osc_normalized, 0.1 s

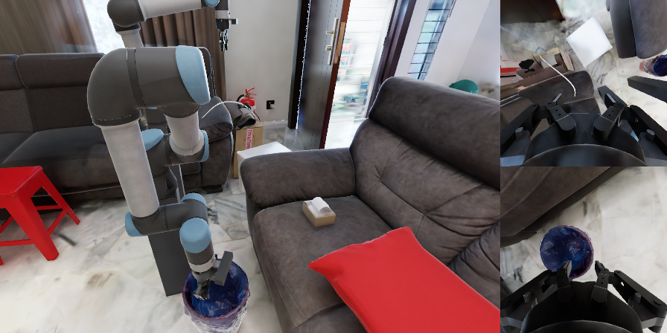R 141 -602 433, 6 11 -99, -50 -86 -12, 50. L 411 440 999, 0 0 -100, -33 -94 0, 85. Camera 141 -1109 1204, 22 82 -53, 96 -26 0

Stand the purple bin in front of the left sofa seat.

[0.057, 0.000, 0.146, 0.000, 0.000, 0.000, -0.18, 0.000, 0.000, 0.000, 0.000, 0.000, 0.000, -1.00]
